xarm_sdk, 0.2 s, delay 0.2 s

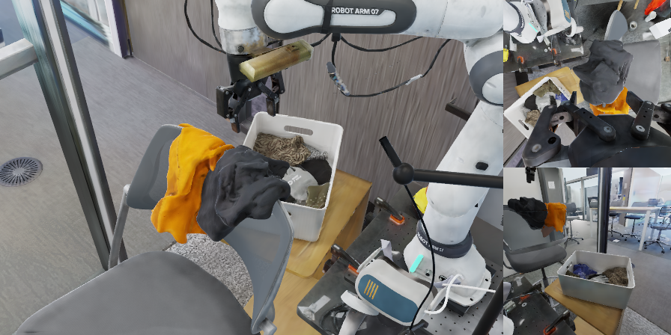R 344 326 623, -22 6 -97, 16 99 2, 88. Camera -250 959 1378, 48 -51 -71, -72 -69 0
arm.set_servo_cartesian([344.0, 326.3, 622.6, 178.8, -12.8, 170.8])
arm.set_gripper_position(850)

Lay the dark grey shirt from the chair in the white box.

arm.set_servo_cartesian([345.5, 343.8, 628.2, 179.9, -14.1, 170.3])
